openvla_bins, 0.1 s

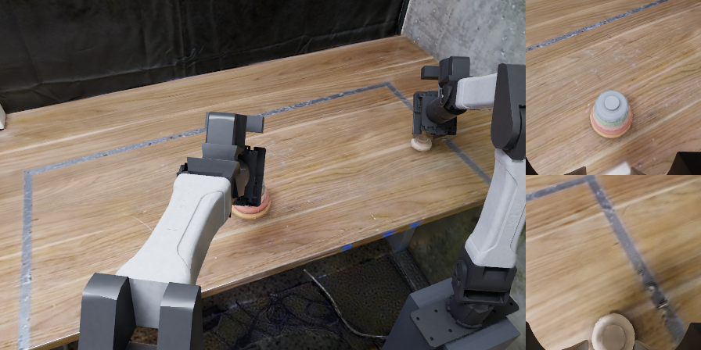R 410 -98 1072, 5 6 100, 100 6 -5, 48. L -44 39 789, 11 -5 99, 99 10 -10, 46. Camera 746, 0 -69 -72

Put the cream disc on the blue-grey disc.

128 129 128 128 128 128 163 127 131 125 128 128 128 160
